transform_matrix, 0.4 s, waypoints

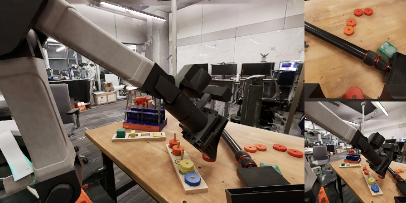R 341 -121 45, 68 -25 -69, -33 -94 2, 32. Camera -11 -314 276, 63 75 -21, 76 -64 -3
matrix: 0.655 -0.329 0.680 0.341 -0.217 -0.944 -0.248 -0.121 0.723 0.015 -0.690 0.045; gripper: 0.032

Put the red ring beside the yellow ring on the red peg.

matrix: 0.688 -0.090 0.720 0.333 -0.013 -0.994 -0.111 -0.055 0.726 0.067 -0.685 0.104; gripper: 0.000
